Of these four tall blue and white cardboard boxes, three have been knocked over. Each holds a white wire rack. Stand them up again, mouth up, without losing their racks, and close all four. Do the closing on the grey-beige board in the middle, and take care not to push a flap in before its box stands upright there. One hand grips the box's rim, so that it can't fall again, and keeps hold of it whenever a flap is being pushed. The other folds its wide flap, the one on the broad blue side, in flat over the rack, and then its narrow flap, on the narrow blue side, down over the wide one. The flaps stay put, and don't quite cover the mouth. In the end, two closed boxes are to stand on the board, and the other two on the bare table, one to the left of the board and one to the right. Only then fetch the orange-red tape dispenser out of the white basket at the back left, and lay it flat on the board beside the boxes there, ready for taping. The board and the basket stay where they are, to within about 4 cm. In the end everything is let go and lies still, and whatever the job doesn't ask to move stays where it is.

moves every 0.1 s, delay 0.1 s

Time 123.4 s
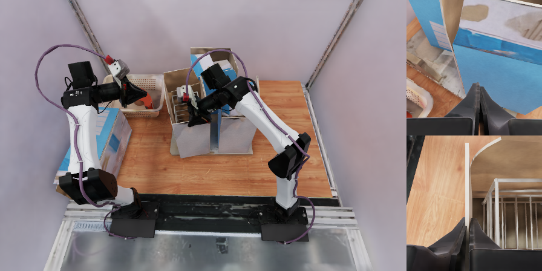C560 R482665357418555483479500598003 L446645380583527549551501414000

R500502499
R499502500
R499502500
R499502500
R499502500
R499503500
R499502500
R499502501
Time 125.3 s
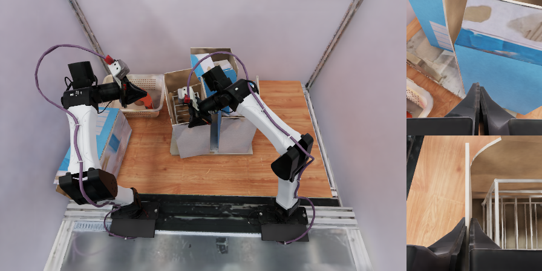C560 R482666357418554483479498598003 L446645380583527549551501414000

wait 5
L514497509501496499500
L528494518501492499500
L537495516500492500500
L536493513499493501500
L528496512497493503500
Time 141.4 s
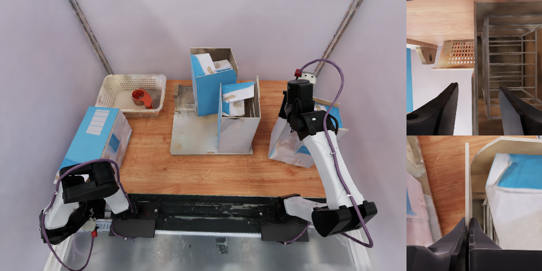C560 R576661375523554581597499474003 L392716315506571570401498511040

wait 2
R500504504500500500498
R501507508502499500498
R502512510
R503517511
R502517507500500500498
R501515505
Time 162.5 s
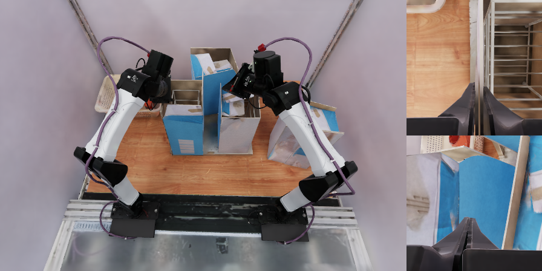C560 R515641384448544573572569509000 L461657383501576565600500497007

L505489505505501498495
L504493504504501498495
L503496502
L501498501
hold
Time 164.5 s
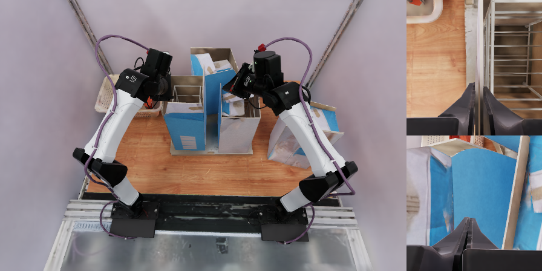C560 R515641384448544574572569509000 L462654385504572569600498496006

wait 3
L501505503500499501495
L503509505501499502495
L503514505
L502514505
L499511504
L497507503503498500495
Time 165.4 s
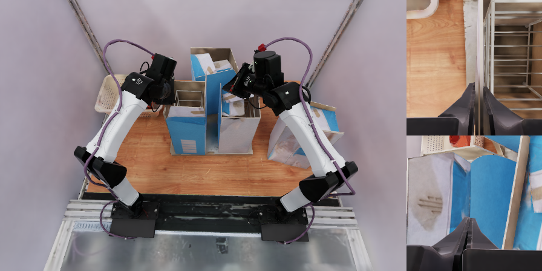C560 R515641384448544574572569509000 L463661384503575566600500495006

L497503503503498500495
L497502502
L498502503
L498502504
L498501504
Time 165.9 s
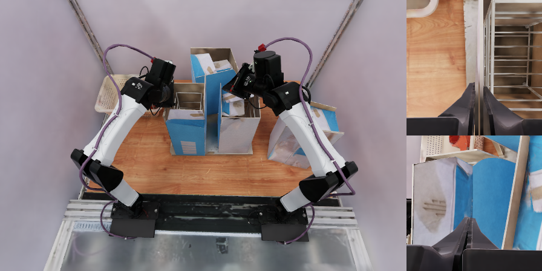C560 R515641384449544573572569509000 L463662384503574568600500495006

L499502505
L499502505
L499501505
L499502504
L499501504
L499502504
L499501503
L499502502
L499502502
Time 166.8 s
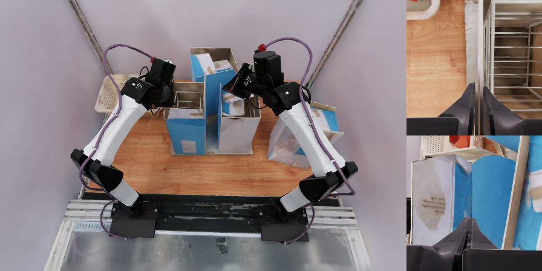C560 R515641384449544573572569509000 L463662384503573569600500496006

L499502502
L499502502
L499502501
L499502501
L499502501
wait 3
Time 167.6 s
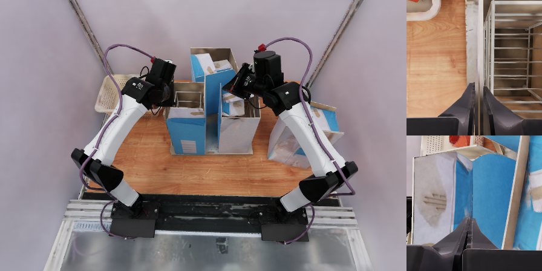C560 R515641384449544573572569509000 L463662385502573569600500497007

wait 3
L500500499499501500515
L501499500500501500515
L503499511502501500513
L503501519503502500500
L503503526503502500500
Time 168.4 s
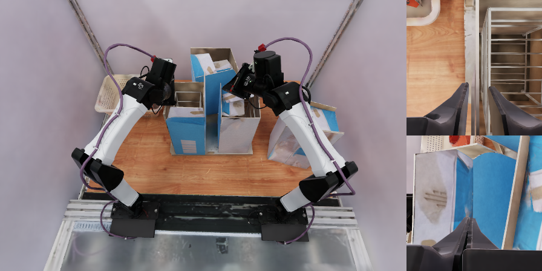C560 R515641384449544573572569509000 L464662387502571571600499497020

L502502529503502501500
L502500529503503501500
L504497526504503500500
L503496518503504500500
L503497514502504500500
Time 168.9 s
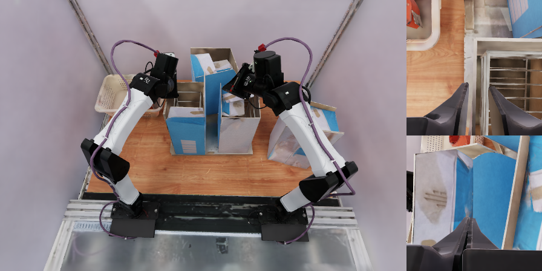C560 R515641384449544573572569509000 L464664399501567574600500499020

L503497512501504500500
L503498512501504500500
L503499509500504500500
L503499505499504500500
L503500501499504500500
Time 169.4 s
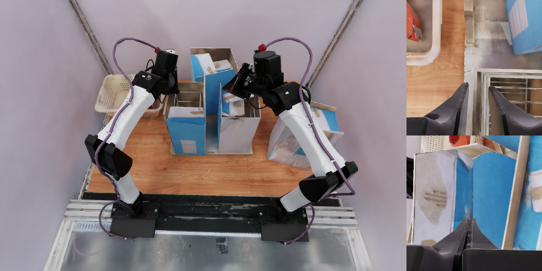C560 R515641384449544573572569509000 L464664405500565576600500500020

L503502497498504500500
L502503495497504500500
L502504494497504501500
L501504493496504501500
L501504493496504501500
L501504493496504501500
L501504493496504501500
L501504494497504500481
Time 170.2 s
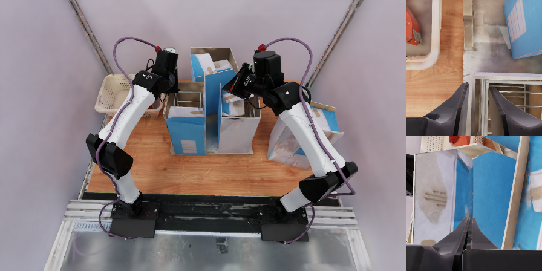C560 R515641384449544573572569509000 L464664406501564577600499500020

L501503494497503500481
L500505495497502500489
L502507495
L501506495
L501506495
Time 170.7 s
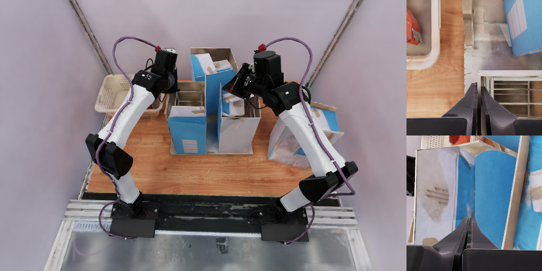C560 R515641384449544573572569509000 L464664406502565576600500498003

L501506495
L500506495
L501506495
L501506495
L500506496
L500506497
L499506497
L500506497
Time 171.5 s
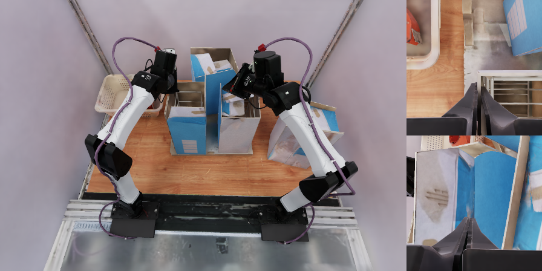C560 R515641384449544573572569509000 L464664405502564576600499498003

R487506505500502500500 L500506497
R474511510501504500500 L500505497
R474512511501504500500 L500506497
R473514512499504499500 L500505497
R477514512497505498500 L500505497
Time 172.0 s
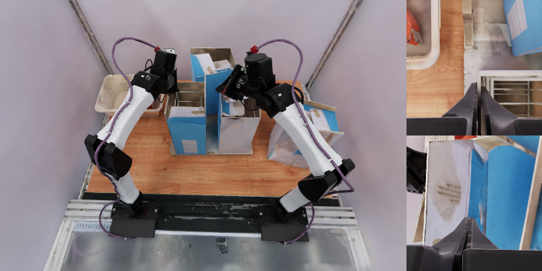C560 R508642382447544573572569511000 L464664405502564576600499498003

R473511509495504497500 L500505497
R470506506495503496500 L500505497
R471507505494503495500 L500505497
R473514505492504494500 L500505497
R475522506491504493500 L500505497
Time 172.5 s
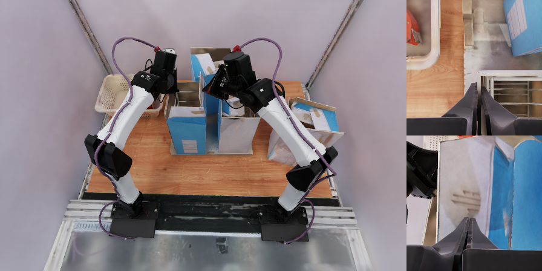C560 R496643384449548571573567508000 L464664405502564576600499498003

R476528506490503493500 L500505497
R479534507491503492500 L500505497
R481535507491503493500 L500505497
R484536507492503493500 L500505497
R485535508493502494500 L500505497
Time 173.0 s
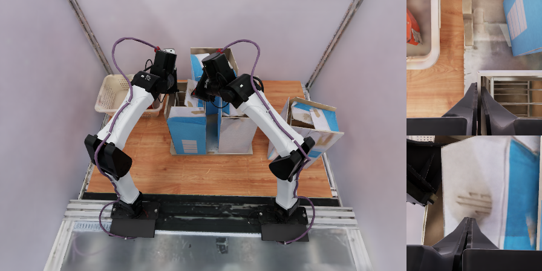C560 R486651385452558566577563501000 L464664405502564576600499498003

R488534509494502495500 L500505497
R490534510495502496500 L500505497
R494531509497502497500 L500505497
R496530507498502497500 L500505497
R499528505498502497500 L500505497
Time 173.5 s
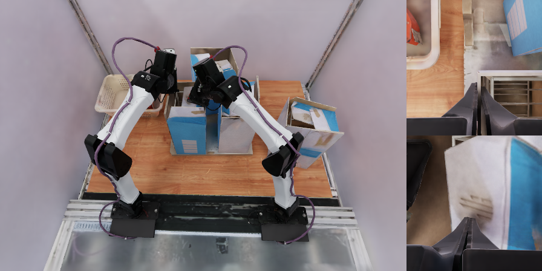C560 R482664386455565562581559497000 L464664405502564576600499498003

R501517503 L500505497
R504518501498502496500 L500505497
R506519499497502494500 L500505497
R508503497498501495500 L500505497
R509486494500501496500 L500505498
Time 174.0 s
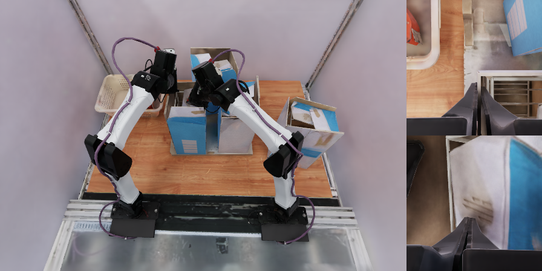C560 R481664387454563563579561497000 L464664405502564576600499498003

R512475495502501497500 L500504498
R511467498506500499500 L500504498
R519469501507500497500 L500504498
R528471503508499495500 L500504498
R533463498510500494500 L500504498
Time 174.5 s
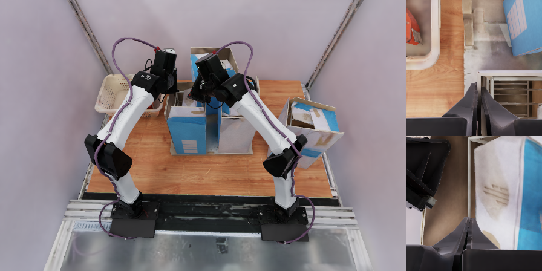C560 R483652385452559565578562501000 L464664405502564576600499498003

R536459493511501494500 L500504498
R533458480511503493500 L500504498
R530456470512504493500 L500504498
R522459460512504493500 L500504498
R514465454511503493500 L500504498
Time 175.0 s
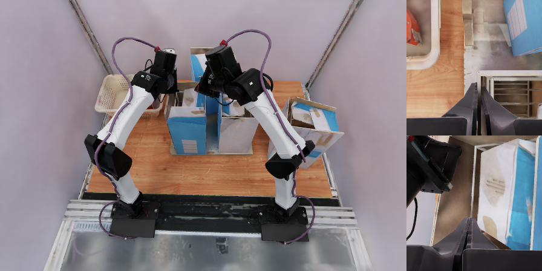C560 R491636377454552572580559508000 L464664405502564576600499498003

R509476455509503492500 L500504498
R508484459508504492500 L500504498
R509493473506505493500 L500504498
R507502475504506493500 L500504498
R504509475503506492500 L500504498
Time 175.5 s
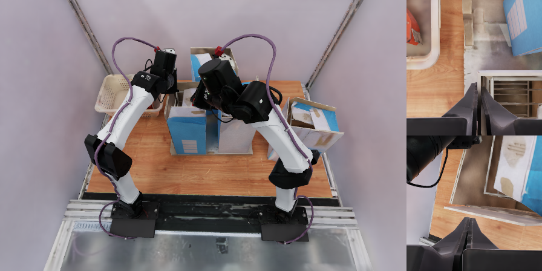C560 R488629360454548575583554516000 L464664405502564576600499498003

R502512479502506493500 L500504498
R496524485501504491500 L500504498
R497531495501505490500 L500504498
R497530500501505491500 L500504498
R495523504502504494500 L500504498
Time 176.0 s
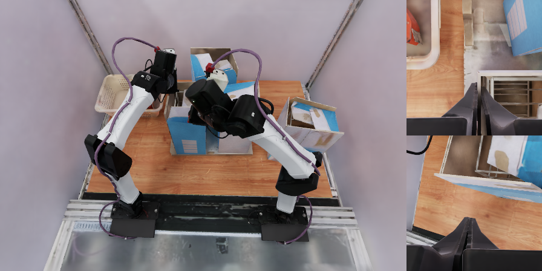C560 R486637351459553574588544516000 L464664405502564576600499498003

R497517508503504496500 L500504498
R499514510503504497500 L500504498
R501510510503504498500 L500504498
R502506509503504498500 L500504498
R504502508503503499500 L500504498
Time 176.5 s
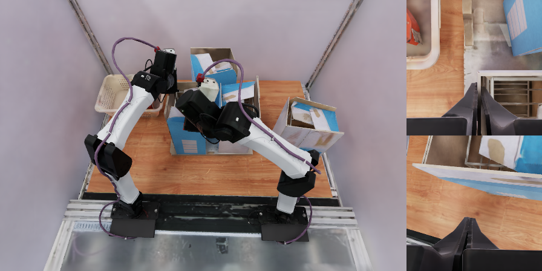C560 R483646351463556574591539516000 L464664405502564576600499498003

R506503508503504498500 L500504498
R507506508502503497500 L500504498
R507508508502503496500 L500504498
R508508508502503496500 L500504498
R508506508502503497500 L500504498
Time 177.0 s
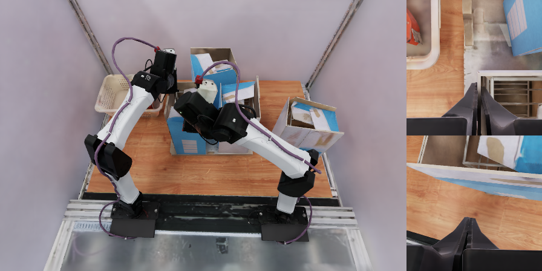C560 R482648352464557574591538515000 L464664405502564576600499498003

R508502508502503497500 L500504498
R508499508503503498500 L500504498
R508498508503503498500 L500504498
R508498508503503498500 L500504498
R508498508503503498500 L500504498
R508498507503503499500 L500504498
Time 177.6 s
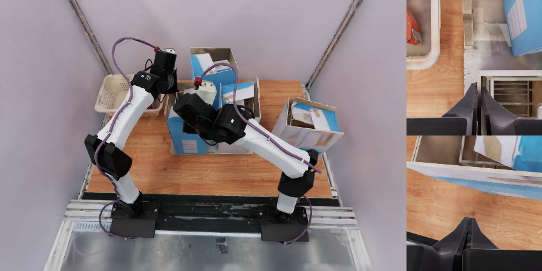C560 R483649352465558574592537515000 L464664405502564576600499498003

R506499505502502499500 L500504498
R504499503 L500504498
R502500502 L500504498
L500504498
L500504498
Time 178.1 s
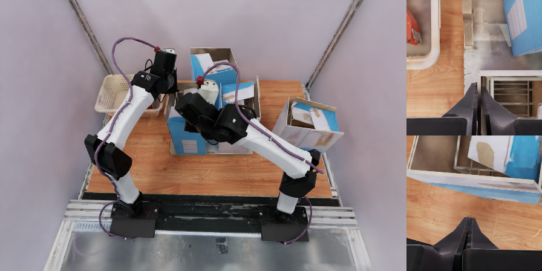C560 R484649353467556576592536514000 L464664405502564576600499498003

L500504498
R499502499 L500504498
R499502499 L500504498
L500504498
R499500509 L500504498
R499498519499499499500 L500504498
R497496529 L500504498
R493495535500497500500 L500504498
R489504534499496500500 L500504498
R487510532499495500500 L500504498
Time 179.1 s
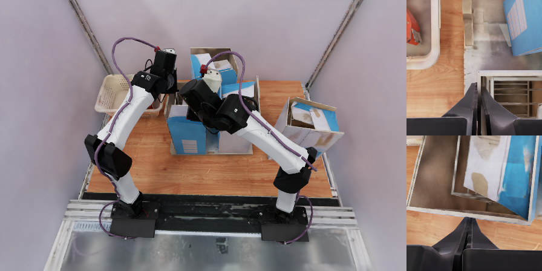C560 R487646364469555578593536511000 L464664405502564576600499498003

R483512532500495502500 L500504498
R480513532501496504500 L500504498
R479518528501496504500 L500504498
R478527526501497503500 L500504498
R480540518498497500500 L500504498
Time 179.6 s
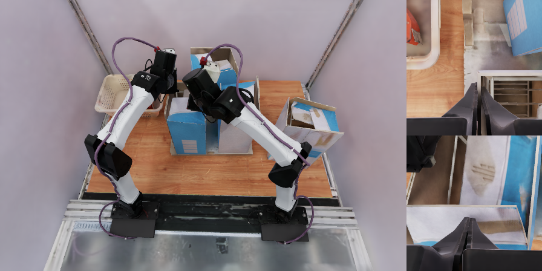C560 R486650376469554579592536511000 L464664405502564576600499498003

R484546512497497498500 L500504498
R486533505497497499500 L500504498
R488517502498497501500 L500504498
R490506500499497502500 L500504498
R491507499498497501500 L500504498
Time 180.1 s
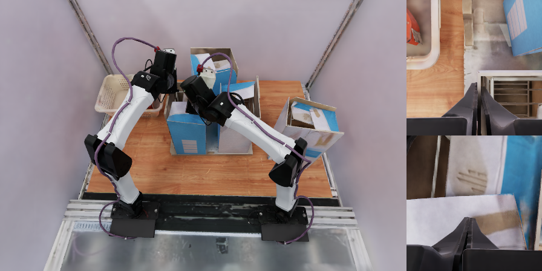C560 R484662380471555578593534510000 L464664405502564576600499498003

R492507499498497501500 L500504498
R493507498498497500500 L500504498
R494507498498497500500 L500504498
R495507498498498500500 L500504498
R496507499 L500504498
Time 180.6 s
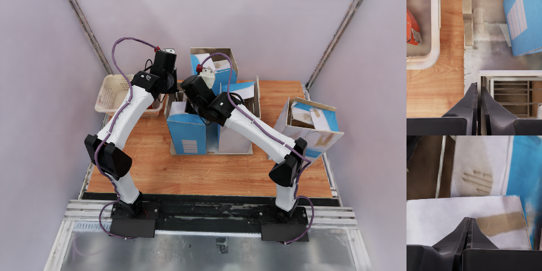C560 R483661380469555578593536512000 L464664405502564576600499498003

R497508499 L500504498
R498507499 L500504498
R498507499 L500504498
R499507499 L500504499
R499507499 L500504499
R506498497499501497500 L501483505507499497499
R514489494499503495500 L502462511515498494499
R518466491503505496500 L502458511516497493499
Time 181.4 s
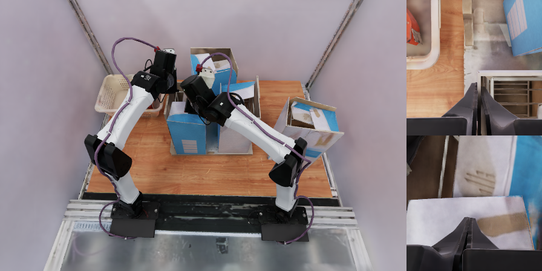C560 R482661380468555577592536512000 L464664405502564576600499498003

R522444487506506497500 L501454512517497493499
R534423491513509502500 L501454512517497493499
R545409496518512506500 L501455512517497493499
R565420502518516506500 L501455511517497493499
R580421505517519506500 L501455511517497493499
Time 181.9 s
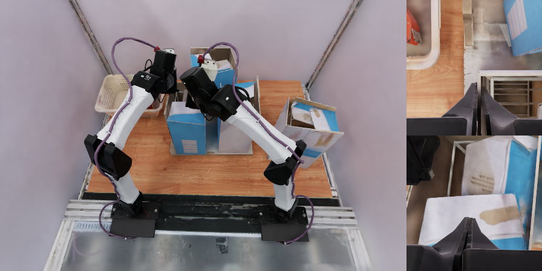C560 R486648378472552581593534511000 L464664405502564577600499498003

R596431504515523506500 L501450511517498493499
R606444503512526505500 L500444511518498494499
R605463498509527502500 L490437504517500494499
R600474495507526501500 L480430498517502495499
R586480494506524501500 L464430491518504496499
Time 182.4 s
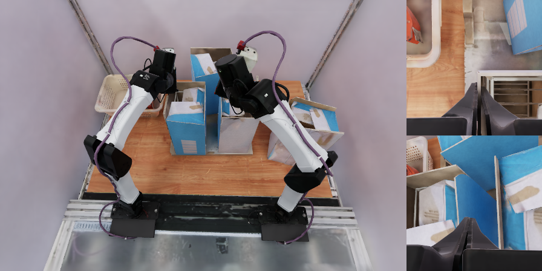C560 R516634381491543590593535493000 L463663404503565576600499497003

R576481493506521501500 L450431486519504497499
R554485493505515502500 L441438484519504499499
R538491493503511501500 L440449485517505502499
R524489493503507502500 L441462491515505504499
R517486494504506502500 L441471498513506505499
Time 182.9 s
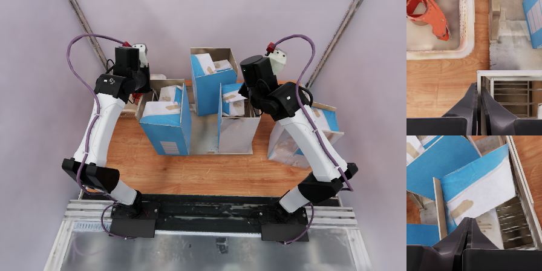C560 R535636381507544590592532477000 L441651395505561579600498496003

R516483494505505503500 L439475504513505506499
R515483494505505503500 L438474507513506507499
R515482494506505503500 L438473509513506508499
R514482494506505503500 L437474511513506508499
R514482494506505503500 L436476513512506509499
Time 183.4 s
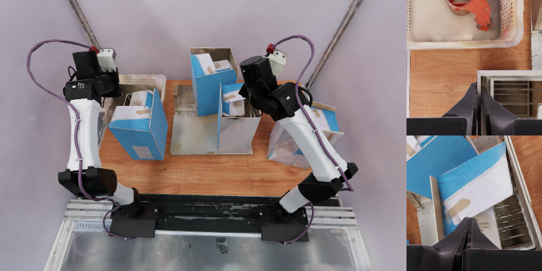C560 R536636380508544589592532476000 L414652391502563578600501497003

R512485496505504503500 L434478516510506509499
R507490498503503502500 L434477520510505509499
R502496501 L434475521510505509499
R498500503 L442473520511504509499
R497501503 L449472519511503509499
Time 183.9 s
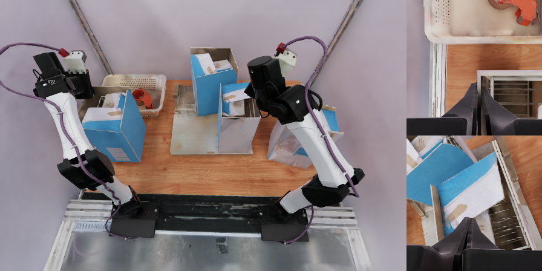C560 R540632378510540591590535474000 L387655392499565576600502499003

R497501503 L467492515504504504499
R497501503 L481512510497505498499
R497500502 L492511509497505498499
R498499501 L496502509501504500499
R499498500 L496486510506503503499
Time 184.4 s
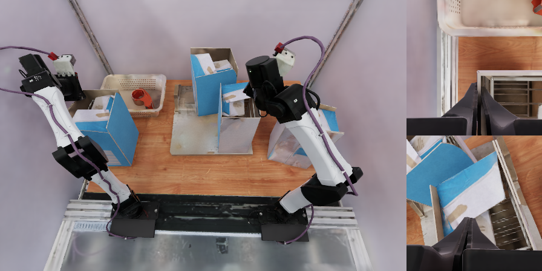C560 R539633379511541591590535474000 L377664392505573569600495498003

L495475512510503506499
L494475512510503507499
L494475513510502507499
L493477512510502506499
L494484510508501505499
